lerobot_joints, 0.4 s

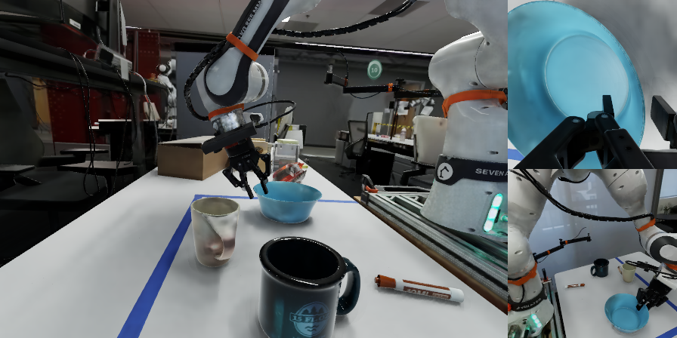R joints 7 33 -28 -119 15 122 75, 426 -166 54, -42 12 -90, 87 -25 -44, 40. Camera 500 466 258, -9 -97 -22, -100 8 6
{"j1.pos": 7.4, "j2.pos": 32.6, "j3.pos": -27.9, "j4.pos": -119.2, "j5.pos": 14.9, "j6.pos": 121.7, "j7.pos": 74.5, "grip.pos": 45}

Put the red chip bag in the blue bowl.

{"j1.pos": 7.5, "j2.pos": 32.1, "j3.pos": -28.2, "j4.pos": -119.6, "j5.pos": 14.9, "j6.pos": 121.6, "j7.pos": 74.4, "grip.pos": 45}
